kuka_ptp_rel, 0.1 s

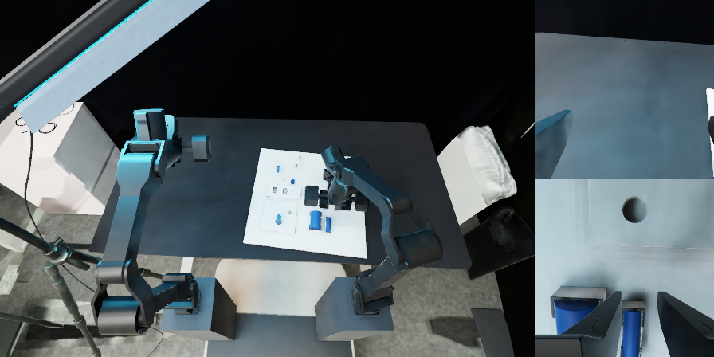R joints 14 92 59 -53 0 20, 273 -180 51, 6 2 -100, -11 -99 -2, 23. L joints 0 69 74 -44 0 0, 352 252 284, 78 0 -63, 0 -100 0, 86. Camera -134 4 867, 54 2 -84, 0 -100 -2

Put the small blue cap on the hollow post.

R: PTP_REL {A1 -3.01, A2 3.09, A3 3.34, A4 2.78, A5 0.28, A6 -4.75}
R: GRIP(22.3)
